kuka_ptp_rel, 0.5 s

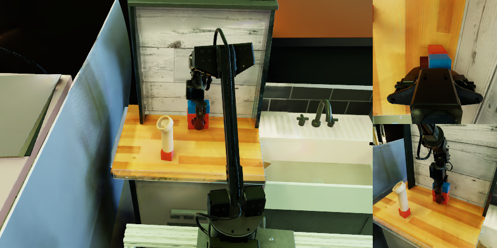R joints 12 35 -2 1 48 -86, 404 80 71, 12 2 -99, 98 12 12, 45. Camera -416 59 723, 76 5 -65, 7 -100 0

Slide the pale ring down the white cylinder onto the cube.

PTP_REL {A1 0.41, A2 -23.72, A3 17.14, A4 12.99, A5 -1.91, A6 -8.80}
GRIP(55.8)
